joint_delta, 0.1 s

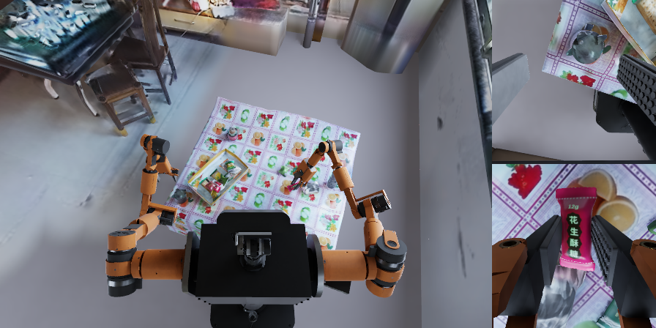R joints 147 -74 -126 -52 56 101 -94, 496 -226 54, -12 28 -95, 92 39 -1, 25. L joints -120 -87 103 -109 -13 138 -21, 453 408 209, -2 1 -100, 1 -100 -1, 72. Camera -143 2 1418, 49 2 -87, 1 -100 -2

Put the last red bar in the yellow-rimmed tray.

R499501522486490520507497
